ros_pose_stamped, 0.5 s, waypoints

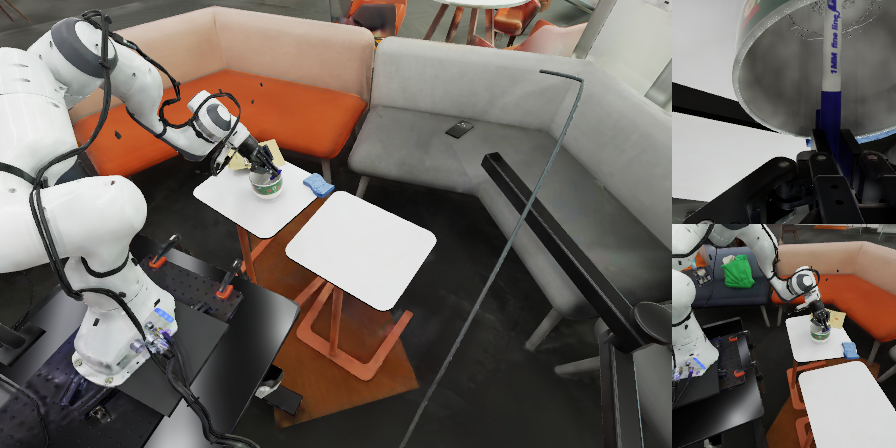R 628 33 107, 15 -60 -79, 97 24 0, 13. Camera -149 -540 939, 59 26 -76, 40 -92 0
pose: {position: {x: 0.6283, y: 0.0331, z: 0.1071}, orientation: {x: 0.582, y: 0.746, z: -0.201, w: 0.256}}
gripper: {position: 0.0125}

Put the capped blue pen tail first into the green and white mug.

pose: {position: {x: 0.6319, y: 0.0302, z: 0.1061}, orientation: {x: 0.581, y: 0.744, z: -0.205, w: 0.259}}
gripper: {position: 0.0001}
